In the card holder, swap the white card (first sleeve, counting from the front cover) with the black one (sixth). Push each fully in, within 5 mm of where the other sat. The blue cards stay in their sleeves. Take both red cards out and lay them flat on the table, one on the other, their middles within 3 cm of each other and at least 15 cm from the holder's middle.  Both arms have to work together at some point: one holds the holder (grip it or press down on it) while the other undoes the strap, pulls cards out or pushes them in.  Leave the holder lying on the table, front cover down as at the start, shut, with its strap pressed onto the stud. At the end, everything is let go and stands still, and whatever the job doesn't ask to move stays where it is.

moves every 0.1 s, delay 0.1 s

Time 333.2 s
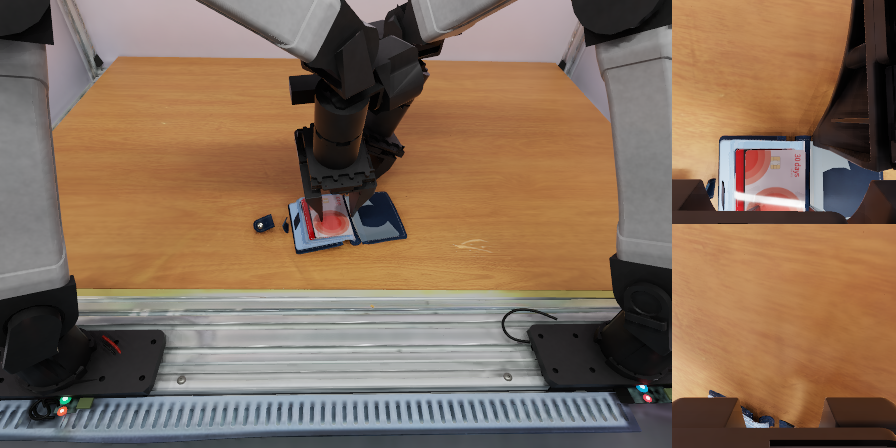C546 R510603370458589486586545526017 L503598354492594532598501520042

R504506500502499496500 L485516489497500504500
R504506500502499496500 L485516490497500505500
R504506500502499496500 L485516490497500505500
R504506500502499496500 L485516490497500505500
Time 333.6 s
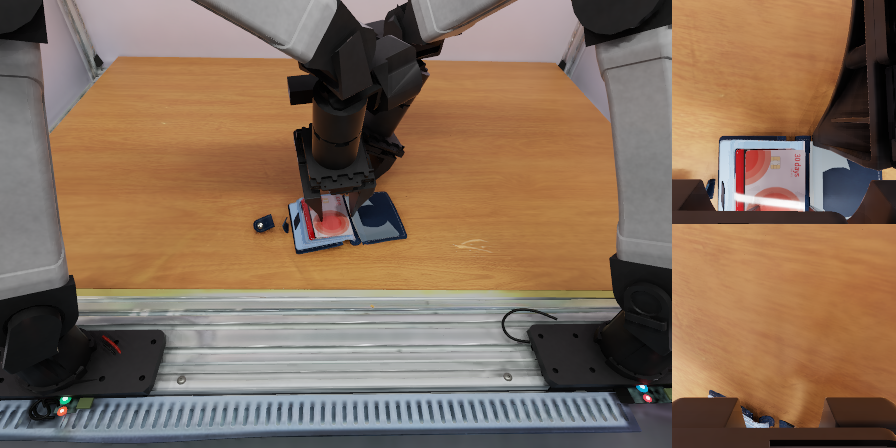C546 R510603370458589486586545526017 L503598354493594533598500520042

R504506500502499496500 L485516490497500505500
R504506500502499496500 L485516490497500505500
R504506500502499496500 L485516490497500505500
R504506500502499496500 L485516490497500505500
R504506500502499496500 L485516490497500505500
R504506500502499496500 L485516490497500505500
R504506500502499496500 L485516490497500505500
R504506500502499496500 L485516490497500505500
R504506500502499496500 L485516490497500505500
R504506500502499496500 L485516490497500505500
R504506500502499496500 L485516490497500505500
R504506500502499496500 L500500500500500500500
R504506500502499496500
R504506500502499496500
R504506500502499496500
R504506500502499496500
R504506500502499496500 L500497500
R504506500502499496500 L499493500
R504506500502499496500 L498493497500499505500
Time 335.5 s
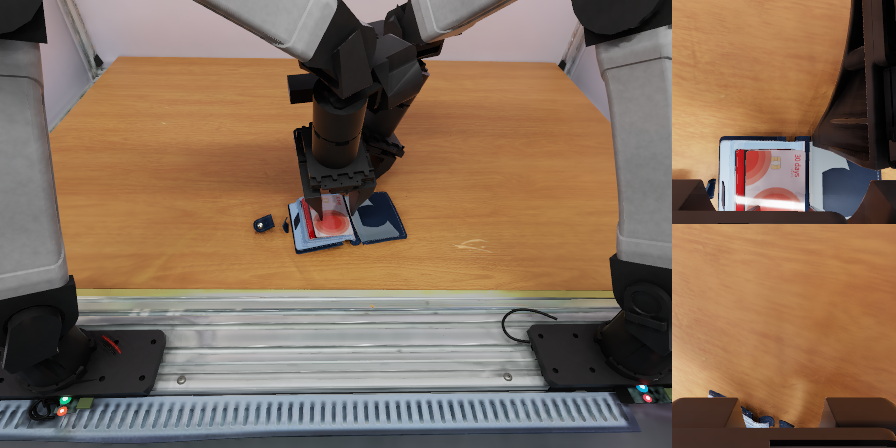C546 R510603370458589486586545526017 L502598354493594533598500521042

R504506500502499496500 L497495495501498509500
R504506500502499496500 L500497496503497510500
R504506500502499496500 L501501498503498507500
R504506500502499496500 L500501501503498504500
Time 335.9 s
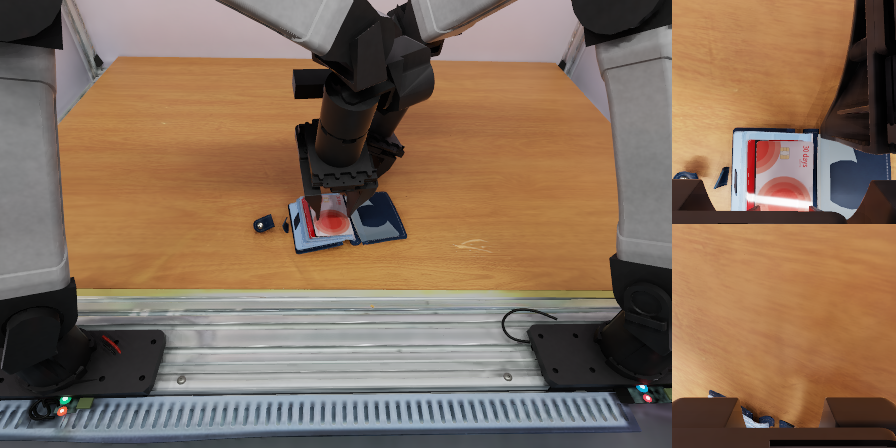C546 R510603370458589486586545526017 L501597352484594531597509522042

R504506500502499496500 L500502503502499502500
R504506500502499496500 L500504502
R504506500502499496500 L500504501
R504506500502499496500 L500503501
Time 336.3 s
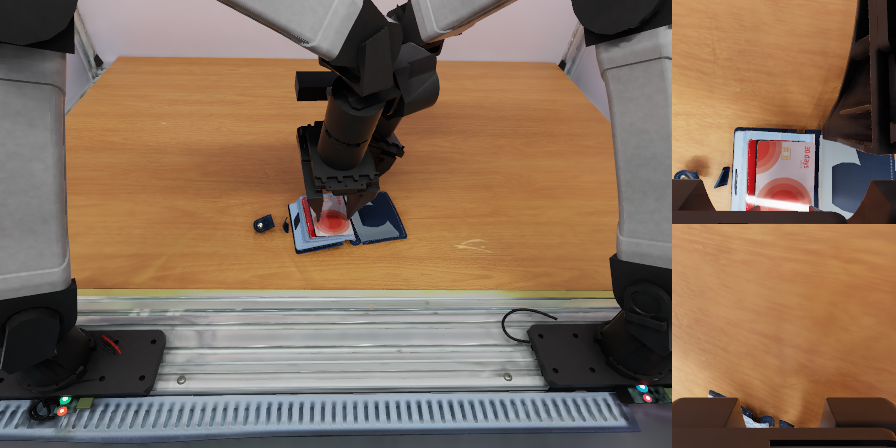C546 R510603370458589486586545526017 L501597352482593532597511523042

R504506500502499496500 L500501501
R504506500502499496500 L501501501
R504506500502499496500
R504506500502499496500
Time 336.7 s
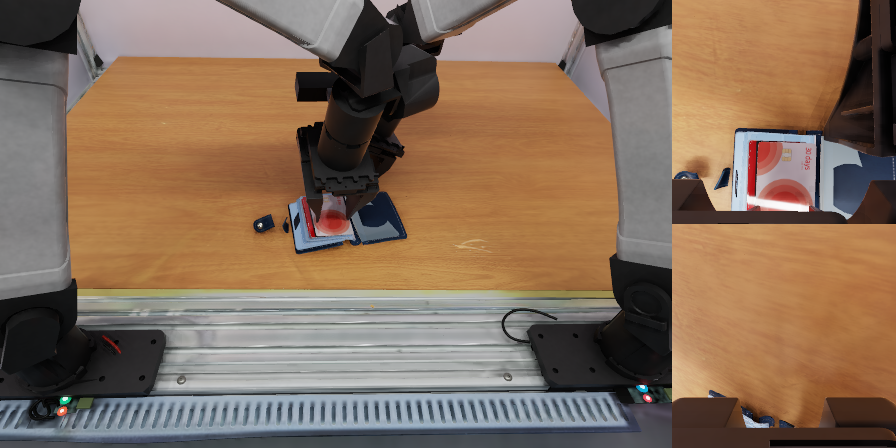C546 R510603370458589486586545526017 L501598352481593532597512523042

R504506500502499496500
R504506500502499496500
R504506500502499496500
R504506500502499496500
R504506500502499496500
R504506500502499496500
R504506500502499496500
R504506500502499496500
R504506500502499496500
R504506500502499496500 L500501500
R504506500502499496500 L499502500
R504506500502499496500 L499503500
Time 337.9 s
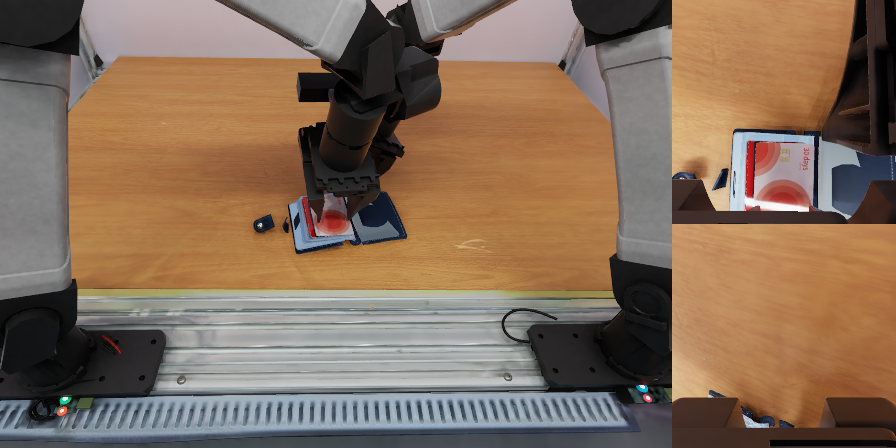C546 R510603370458589486586545526017 L502598353481593533597511523042

R504506500502499496500 L498504499
R504506500502499496500 L496506498
R504506500502499496500 L495507497
R504506500502499496500 L493508495
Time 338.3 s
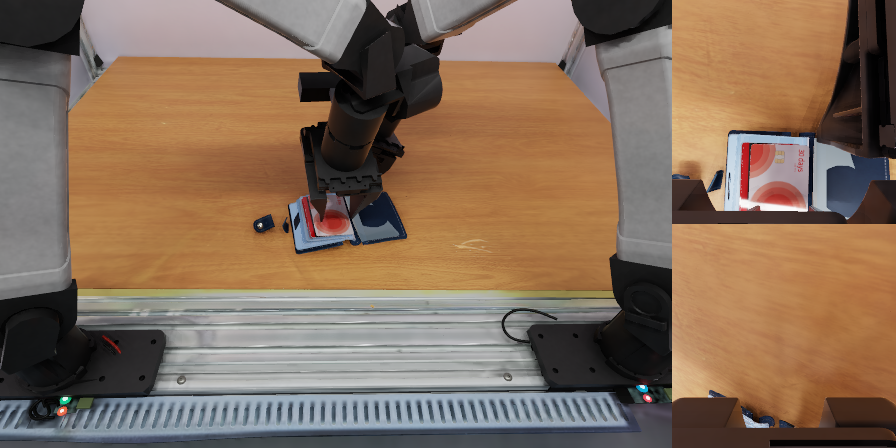C546 R510603370458589486586545526017 L503598353483593534597510523042

R504506500502499496500 L490509494
R504506500502499496500 L489511493
R504506500502499496500 L488511492498500503500
R504506500502499496500 L488510492498500503500
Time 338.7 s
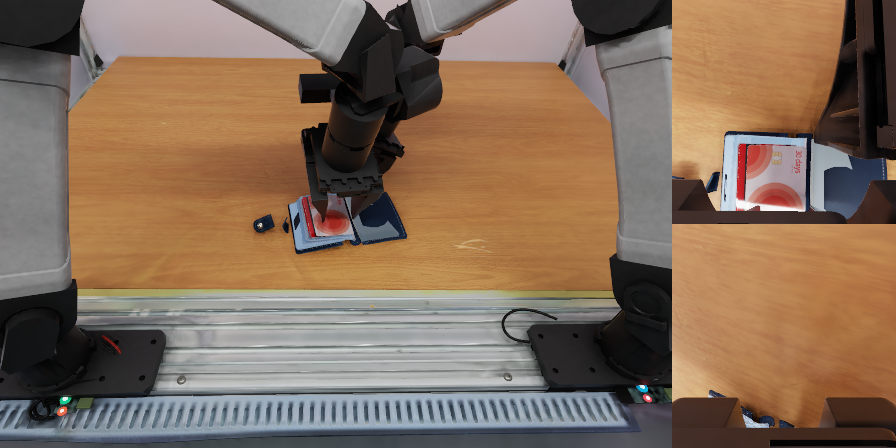C546 R510603370458589486586545526017 L503598353484592534597509523042

R504506500502499496500 L488509492498500503500
R504506500502499496500 L488509492498499502500
R504506500502499496500 L488508493497499502500
R504506500502499496500 L488508493497499502500
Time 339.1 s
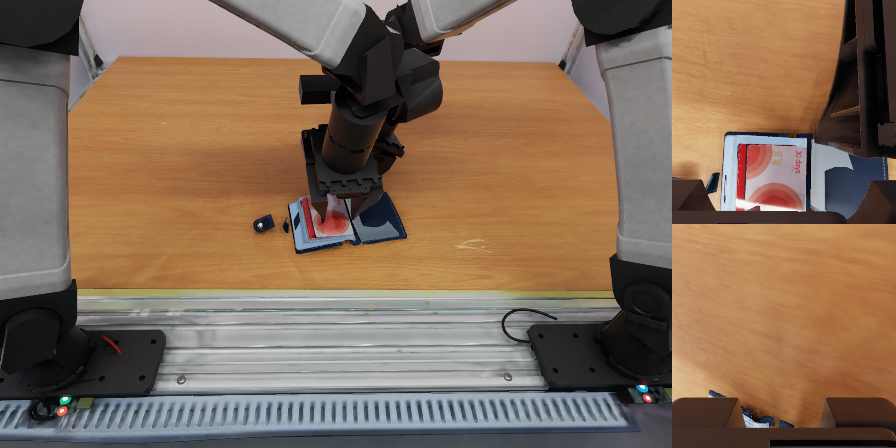C546 R510603370458589486586545526017 L503599353483592535597509523042

R504506500502499496500 L489508492497499502500
R504506500502499496500 L489508492497500503500
R504506500502499496500 L489508493497499503500
R504506500502499496500 L489508493497500503500
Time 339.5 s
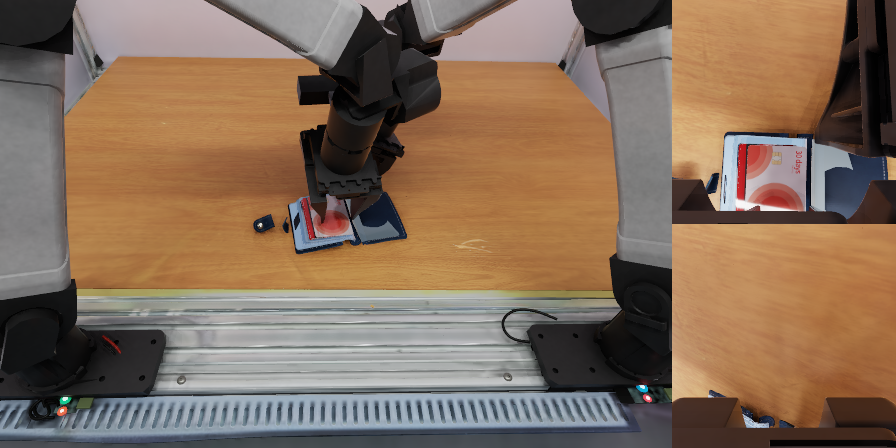C546 R510603370458589486586545526017 L503599353484592536597508523042

R504506500502499496500 L490508493496500503500
R504506500502499496500 L490507493496500504500
R504506500502499496500 L490508492496500504500
R504506500502499496500 L491507493496500503500
R504506500502499496500 L490507493496500503500
R504506500502499496500 L490508493496500504500
R504506500502499496500 L490508492496500504500
R504506500502499496500 L490508492496500504500
R504506500502499496500 L490508493496500503500
R504506500502499496500 L492505494496500503500
R504506500502499496500 L495503496496500503500
R504506500502499496500 L499500497497500503500
R504506500502499496500 L501498499497500503500
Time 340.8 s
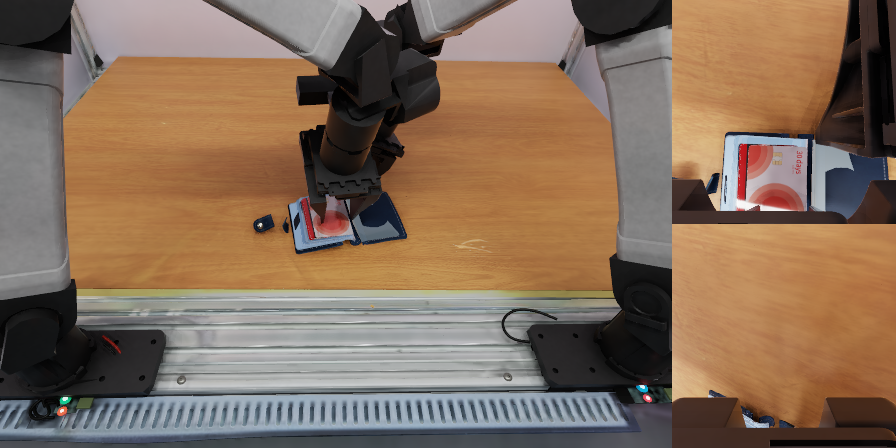C546 R510603370458589486586545526017 L502599353484592536597508523042

R504506500502499496500 L503494500
R504506500502499496500 L503491500
R504506500502499496500 L503491500
R504506500502499496500 L504492502
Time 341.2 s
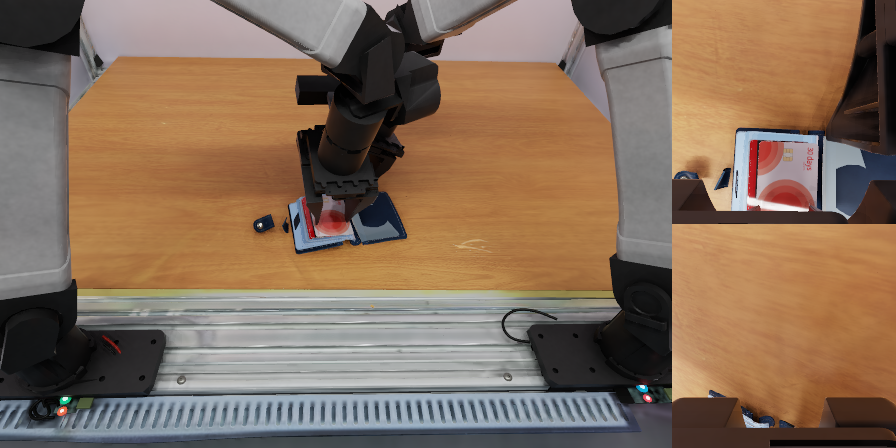C546 R510603370458589486586545526017 L501599352480592533596513524041

R504506500502499496500 L505495503500501497500
R504506500502499496500 L505498502500501497500
R504506500502499496500 L504498501
R504506500502499496500 L504498501
R504506500502499496500 L504498501
R504506500502499496500 L504498500
R504506500502499496500 L504498500
R504506500502499496500 L504498500
R504506500502499496500 L503497501
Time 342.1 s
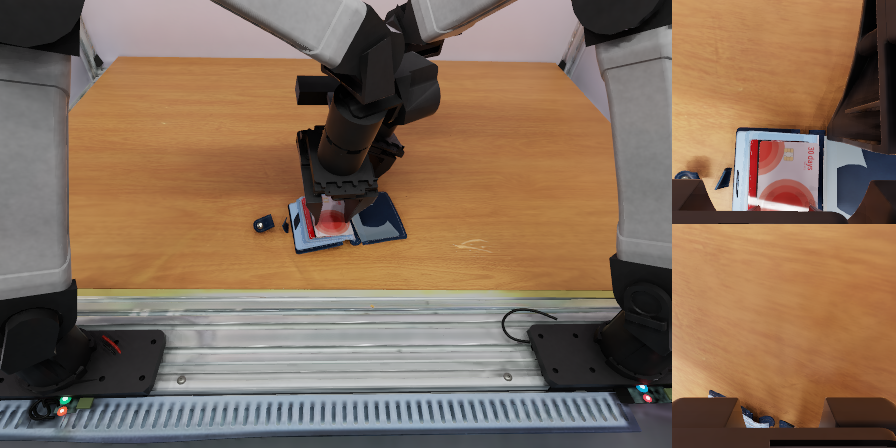C546 R510603370458589486586545526017 L501599352480592533596513523041

R504506500502499496500 L503497501
R504506500502499496500 L503497501
R504506500502499496500 L503497501
R504506500502499496500 L502497501
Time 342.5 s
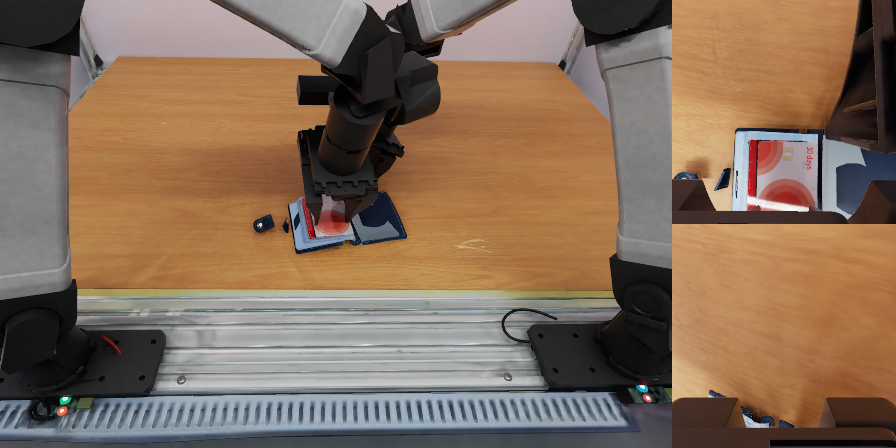C546 R510603370458589486586545526017 L501599352480592533597513522041

R504506500502499496500 L502497501
R504506500502499496500 L502497501
R504506500502499496500 L501498501
R504506500502499496500 L501498501
R504506500502499496500 L500498501
R504506500502499496500 L500498501
R504506500502499496500 L500498501
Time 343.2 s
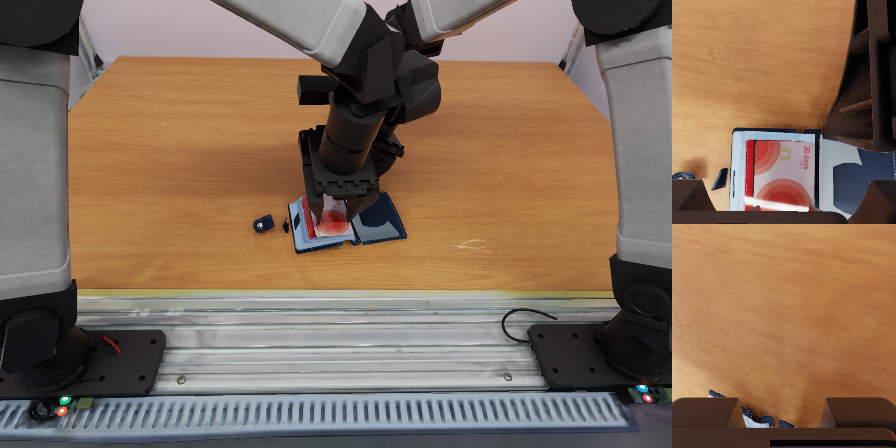C546 R510603370458589486586545526017 L501599352481593533597512522041

R504506500501499496500 L499498501
R504506500502499496500 L500498501
R504506500502499496500
R504506500502499496500
R504506500502499496500
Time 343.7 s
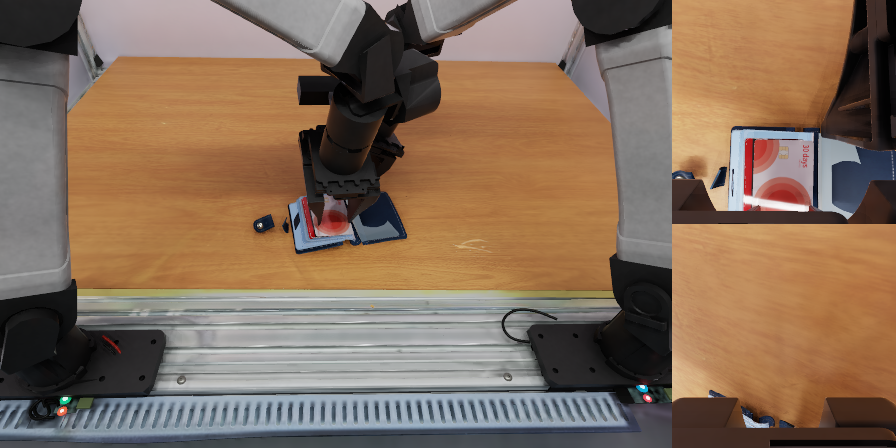C546 R510603370458589486586545526017 L502599352482593532597511522041

R504506500502499496500
R504506500502499496500 L499500501
R504506500502499496500 L499501500
R504506500502499496500 L498503500500500502500
R504506500502499496500 L498504500
R504506500502499496500 L498506500
R504506500502499496500 L497508499499500503500
R504506500502499496500 L496509499499500504500
R504506500502499496500 L495511498499500504500
R504506500502499496500 L495511498499500504500
R504506500502499496500 L495511498499500504500
R505506500502499496500 L495511498499500504500
R504506500502499496500 L495511498499500504500
R504506500502499496500 L495510498499500504500
R504506500502499496500 L495510498499500504500
R504506500502499496500 L495509498499500504500
R504506500502499496500 L496509499499500503500
R505506500502499496500 L496508499499500503500
R504506500502499496500 L496508498499500503500
R504506500502499496500 L496508498499500503500
R504506500502499496500 L496508498499500503500
R504506500502499496500 L496508498499500503500
R504506500502499496500 L496508498499500503500
R504506500502499496500 L496508498499500503500
R504506500502499496500 L496508498499500503500
R505506500502499496500 L496508498499500503500
R504506500502499496500 L495510498498500504500
R504506500502499496500 L494511498498500504500
R504506500502499496500 L494513497498500504500
R504506500502499496500 L493514497498500505500
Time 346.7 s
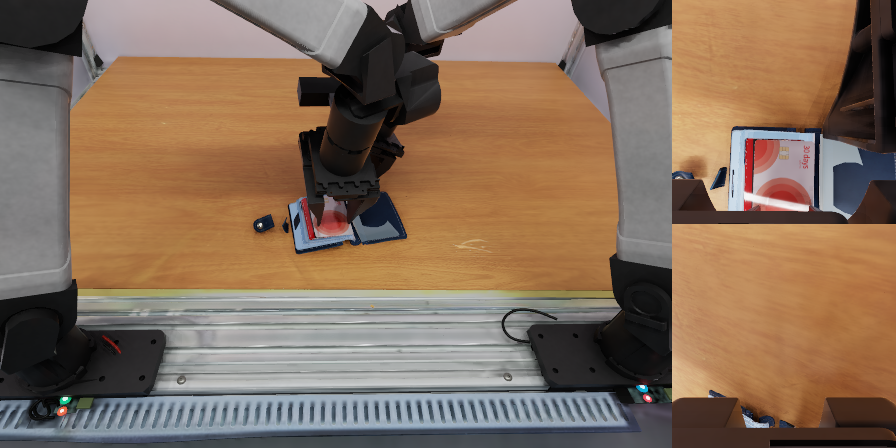C546 R510603370458589486586545526017 L502599352481593532597512522041

R504506500502499496500 L494514497498500505500
R504506500502499496500 L495514497498500505500
R504506500502499496500 L496514497498500505500
R505506500501499496500 L496514498498500504500
R504506500501499497500 L496514498498500504506
R504506500502499497500 L497514498498500504506
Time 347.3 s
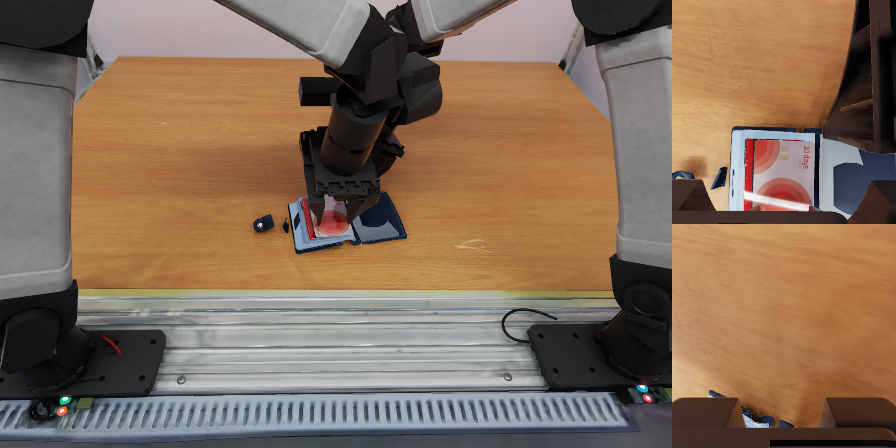C546 R510603370458589486586545526017 L502599352480593532597513522042

R504506500502499496500 L498514498498500504508
R505506500501499496500 L498514498498500504507
R504506500501499497500 L499514498498500503508
R504506500502499497500 L499514498498500503507
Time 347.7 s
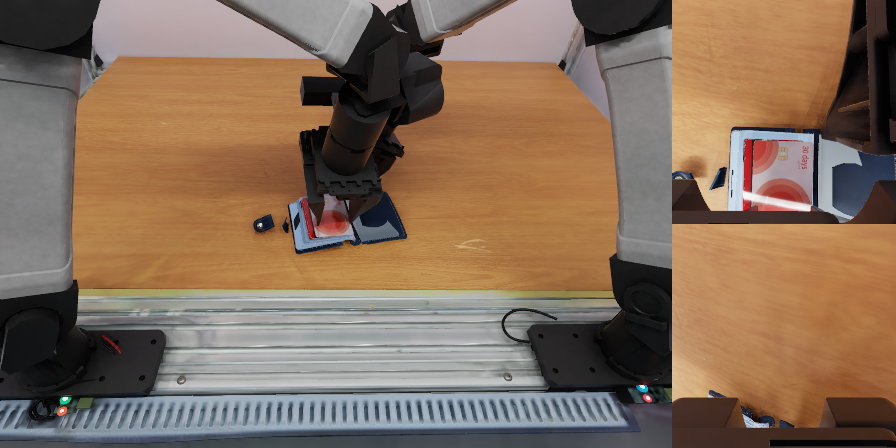C546 R510603370458589486586545526017 L502599352480593531597514522046

R504506500502499496500 L498514498498500503506
R505506500501499496500 L498514498498500503500
R505506500501499496500 L496513497498500503500
R504506500502499497500 L496513497498500503500
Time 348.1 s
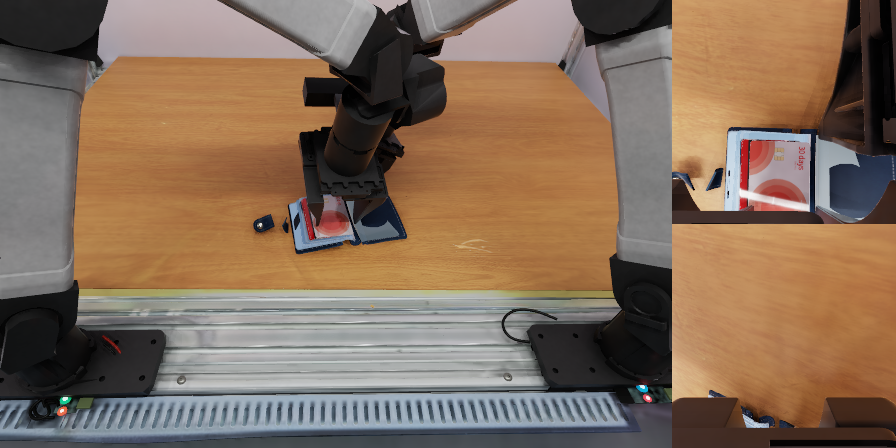C546 R510603370458589486586545526017 L502600352479593532597514522053

R504506500502499497500 L497512497498500503500
R505506500501499496500 L497512497498500503500
R505506500501499496500 L497512497498500503500
R504506500502499497500 L497512497498500503500
R504506500502499497500 L497512497498500502500
R505506500501499496500 L497512497498500502500
R505506500501499496500 L497511497498500503500
R504506500502499496500 L497512496498500502500
R504506500502499496500 L497511497
R504506500502499496500 L497511497498500502500
R505506500501499496500 L497511496498500502500
R505506500502499496500 L498508497498500502500
R504506500502499496500 L498505498498500502500
R504506500502499496500 L499502498
R505506500502499496500 L499499499
R505506500501499496500 L499494499
R504506500501499496500 L501491499
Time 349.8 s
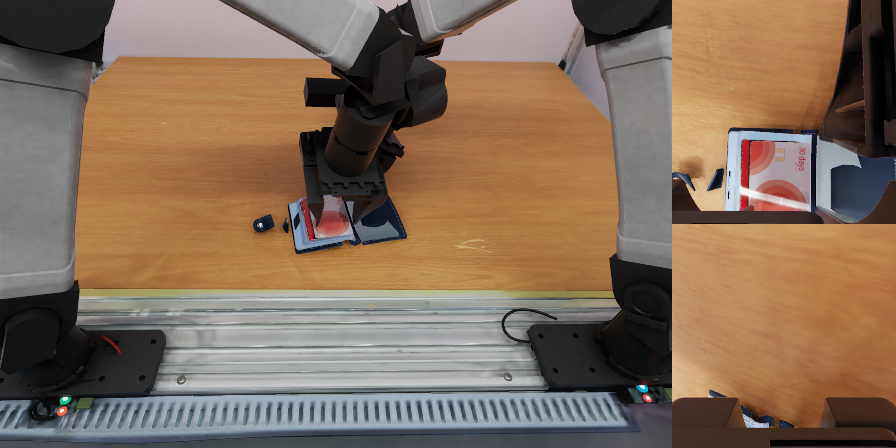C546 R510603370458589486586545526017 L502600352478592531596515522053

R504506500502499496500 L501487499
R504506501502499497500 L502484500
R505506500502499496500 L507485504502503492489
R505506500501499496500 L509487507503505485489
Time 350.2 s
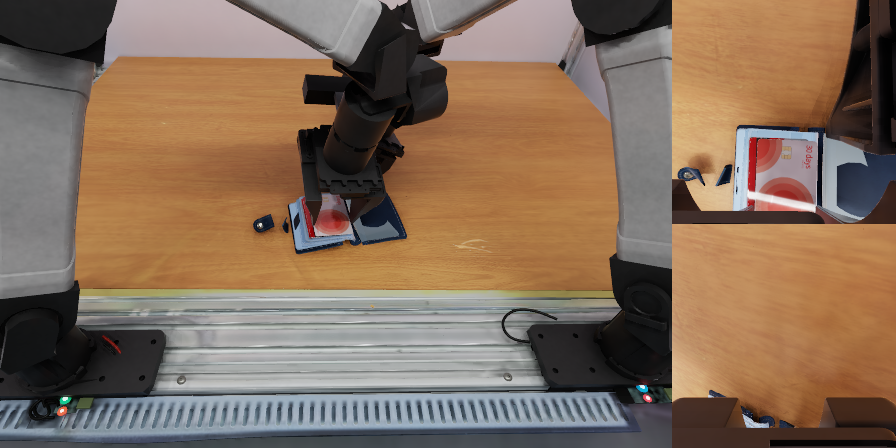C546 R510603370458589486586545526017 L501599352476592530596517523048

R504506500502499496500 L506487507503507481487
R504506500502499496500 L504487507503508479491
R505506500502499496500 L502489506503510479486
R505506500502499496500 L502490503503511480493
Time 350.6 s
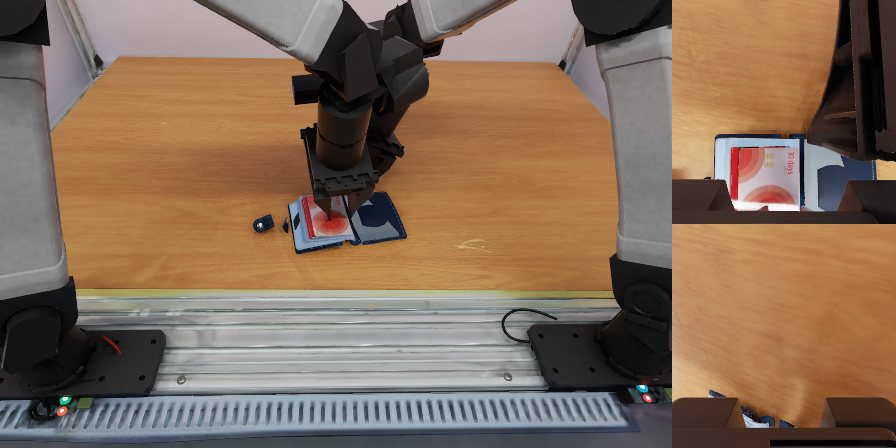C546 R510603370458589486586545526017 L504598354496594535598497519027

R504506500502499496500 L501490502502511481484
R504506500502499496500 L501490502502512481493
R504506500502499496506 L501490502503512481485
R503505500502499496506 L502489501503512480494
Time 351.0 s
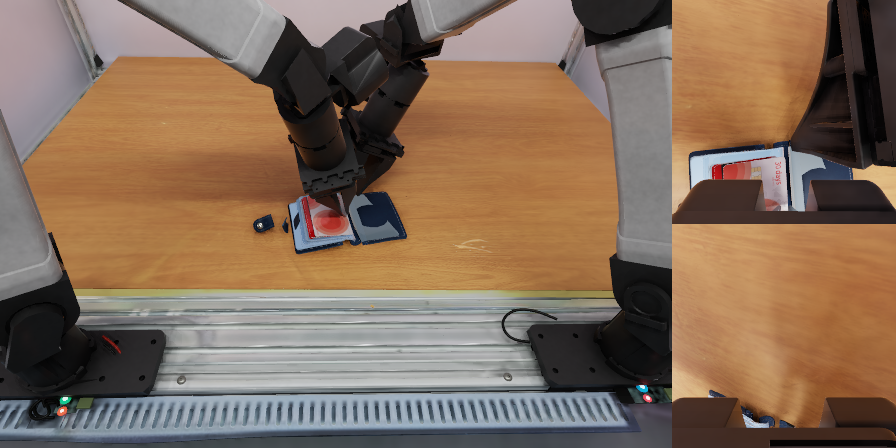C546 R510603370458589486586545526017 L506598357520590539596474512003

R503505500502499496509 L501492498502510487500
R502505500502499496508 L502493496501509493500
R502505500502499496510 L503496496501507496500
R502505500502499496508 L503498496501505497500
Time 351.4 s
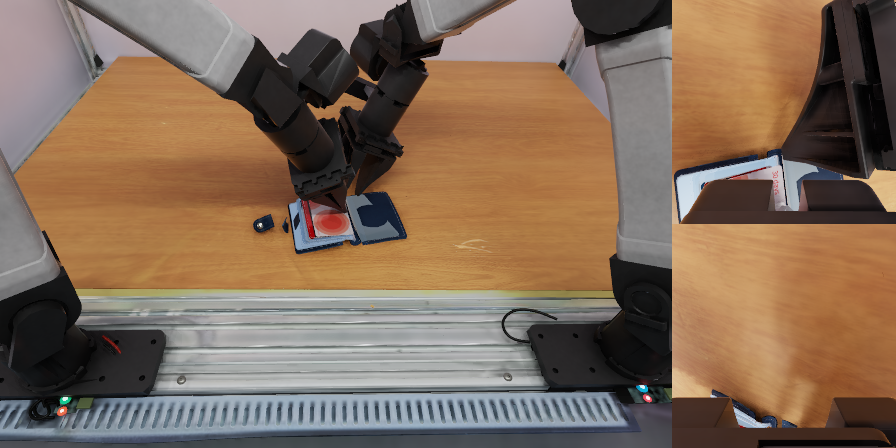C546 R509603369457589486585545526023 L506598358533586539592462506000

R503505500502499496507 L501498496501504498500
R503506500502499496506 L500498496500504499500
R503506500502499496506 L500498496500504499500
R503506500502499496506 L500497496500504499500
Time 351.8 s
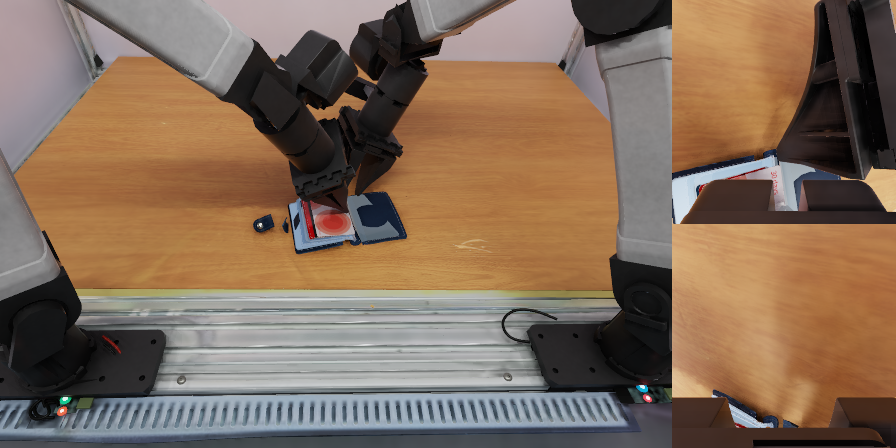C546 R509603369457589486585545526024 L506598358534585539592461505000

R503505500502499496506 L500498496500504499500
R503506500502499496506 L500498496500504499500
R503506500502499496506 L500498496500503499500
R504506500502499496506 L500498496
R503506500502499496506 L500498497
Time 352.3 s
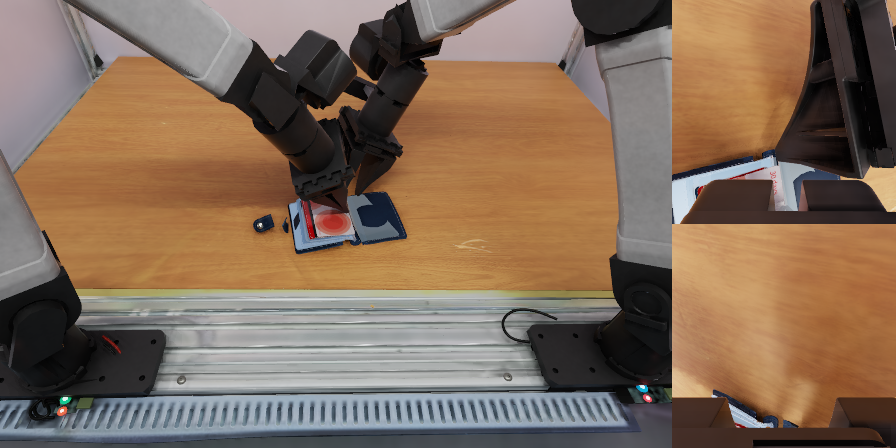C546 R509603369457589486585545526024 L506598358535585539592461503000

R503506500502499496506 L500498497
R503505500502499496505 L500498498
R504506500502499495505 L500498499
R504506500502499495505
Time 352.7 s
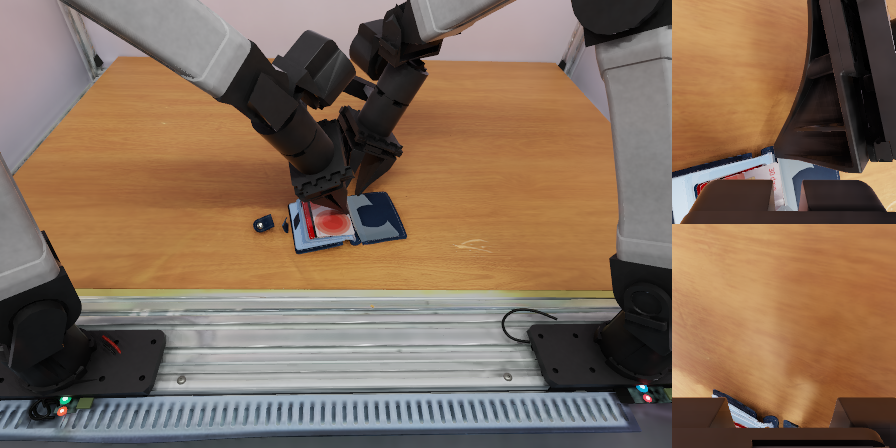C546 R509603369457589486585545526025 L507598357536585538592460502000

R504506500502499496505 L499498501
R504506500502498496505 L499498501
R504506500502498495505 L499498501
R504506500502499496505 L500498502
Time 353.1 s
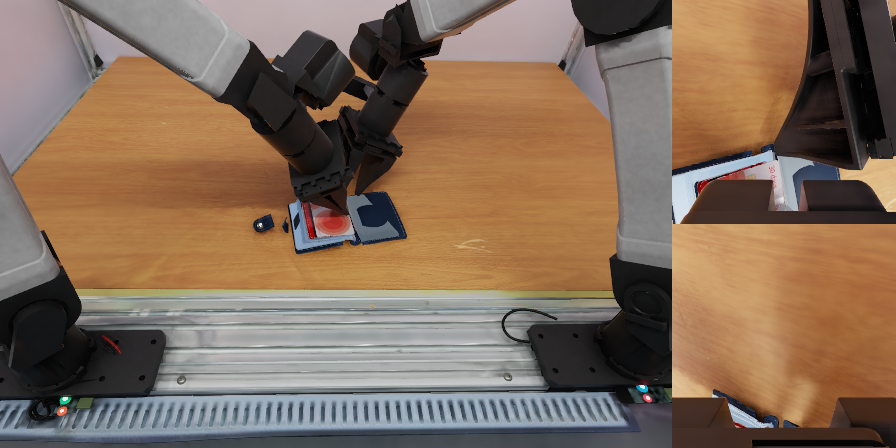C546 R509603369457589486585545526025 L506598357537585537592460502000

R504506500502499496505 L500498503
R504506500502498495505 L500498503
R504506500502498495505 L501498503
R504506500502499496505 L503498503
R504506500502499496505 L504498503
R504506500502499495505 L505498504
R504506500502498495505 L504498505
R504506500502499496505 L504498505
R504506500502499496505 L504498505
R504506500502499495505 L504498504
R504506500502499495505 L504498505
R504506500502498496505 L504498505
R504506500502499496505 L504498505
R504506500502499496505 L503499503
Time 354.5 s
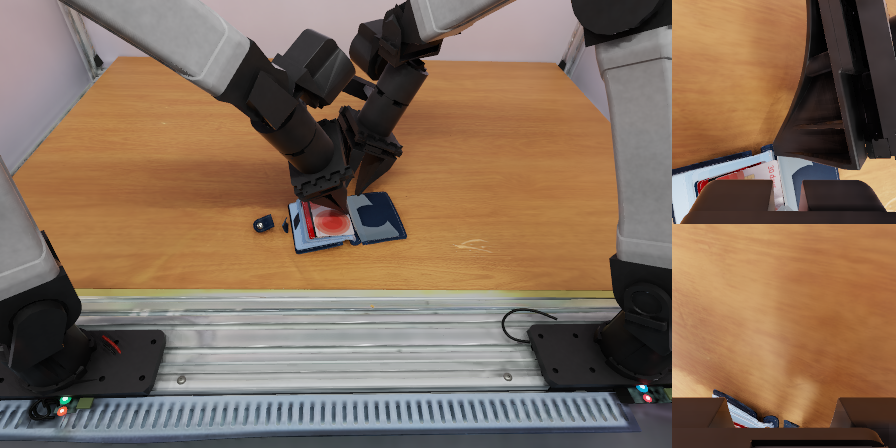C546 R509603369457589486585546526025 L507598357537585538592460502000

R504506500502499495505 L502502502
R504506500502498495505 L500503501
R504506500502498496505
R504506500502499496505
